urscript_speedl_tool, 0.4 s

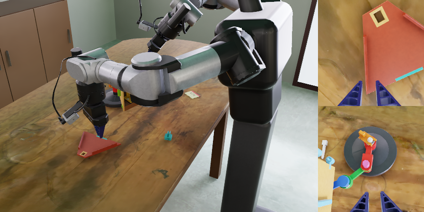R -61 560 1335, -63 75 20, 29 -2 96, 16. L -211 696 960, 0 100 2, -55 -2 83, 18. Camera 788, 0 51 86, 100 0 0

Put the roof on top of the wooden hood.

speedl(in_tool([0.000, 0.000, 0.000, 0.00, 0.00, 0.00]), a=5) # right
rq_move(216) # right
speedl(in_tool([0.007, -0.007, 0.011, 0.02, 0.02, 0.00]), a=5) # left
rq_move(212) # left
